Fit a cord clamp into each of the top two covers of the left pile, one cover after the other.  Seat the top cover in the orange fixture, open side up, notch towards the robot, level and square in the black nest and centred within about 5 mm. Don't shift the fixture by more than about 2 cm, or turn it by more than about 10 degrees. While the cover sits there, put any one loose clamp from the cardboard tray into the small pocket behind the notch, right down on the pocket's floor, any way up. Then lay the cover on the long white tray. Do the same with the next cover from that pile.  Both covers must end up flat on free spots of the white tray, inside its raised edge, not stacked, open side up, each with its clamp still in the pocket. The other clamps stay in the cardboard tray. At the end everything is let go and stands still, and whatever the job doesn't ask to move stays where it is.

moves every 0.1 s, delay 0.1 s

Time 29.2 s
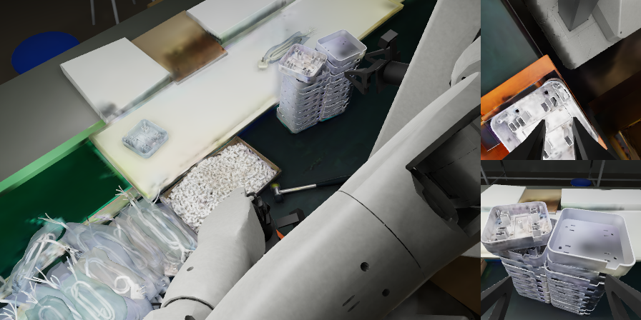C555 R576686460433535565570500572089e685664343 L519733351528596508527500404025e483625256

L502499487499477500500
L502499489500480500500
L503499490500482499500
L502500490499485499500
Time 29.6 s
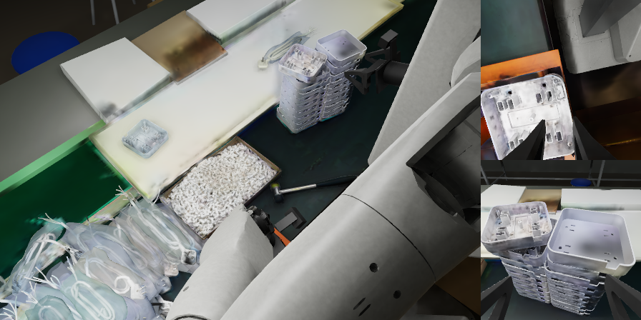C555 R576686460433535565570500572089e685664343 L519733348524595518557502418025e485621251

L502500492499487499500
L502503494499492499500
L503507495499495499500
L502508497
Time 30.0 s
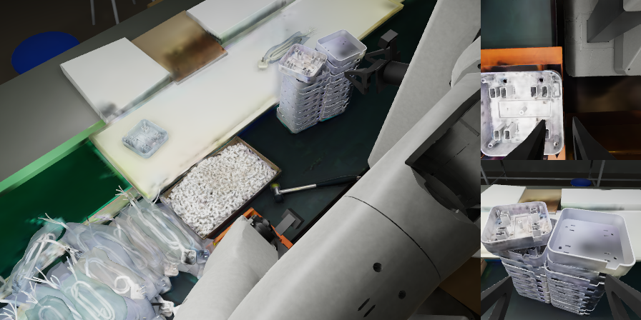C555 R576686460433535565570500572089e685664343 L520734346522595522569501428025e486620248

L502509497
L503508499
L503508500
L503505499e505506498
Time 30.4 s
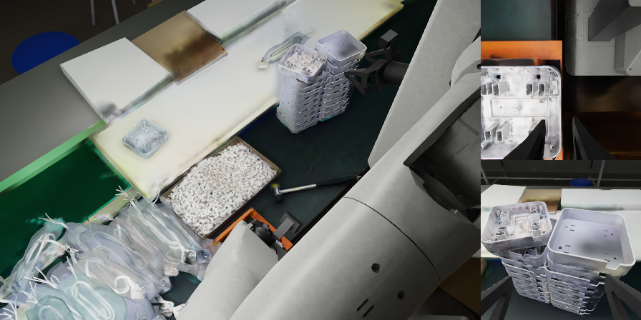C555 R576686460433535565570500572089e685664343 L519738345521595522571500429025e487621248

L502501500e504503497
L505500498
L505500498
L502498501
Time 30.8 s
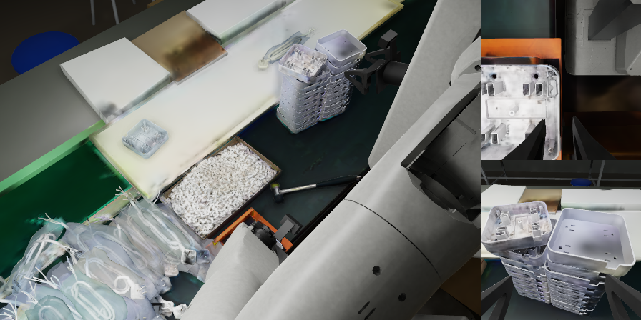C555 R576686460433535565570500572089e685664343 L519739345521595522571501429025e488622248

L502498501
L501499500
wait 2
L501504501501501500500
L500508502
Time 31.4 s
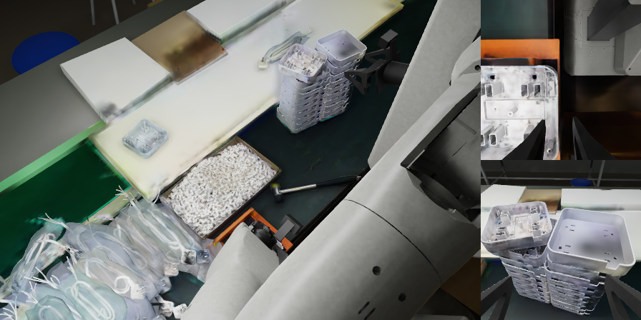C555 R576686460433535565570500572089e685664343 L520739345522595522570500429025e488623248

L500509503
L501509501
L501508501
L500507500
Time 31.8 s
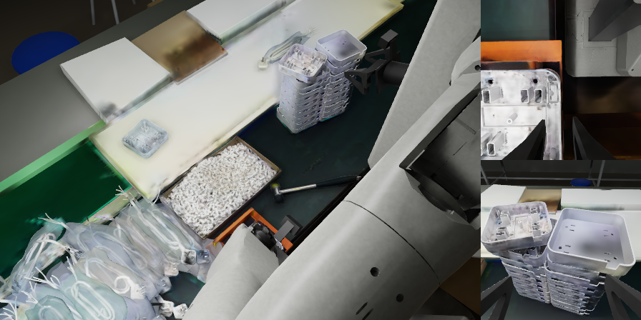C555 R576686460433535565570500572089e685664343 L520742346522595522570501429025e489625249

L500507500
L500507500
L501505500500500501475
L501503499500500501475
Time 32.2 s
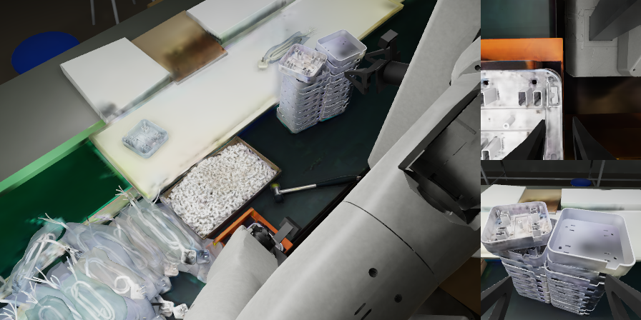C555 R576686460433535565570500572089e685664343 L519744346522595522570501429019e489626250

L501501499500500500488
hold
hold
hold
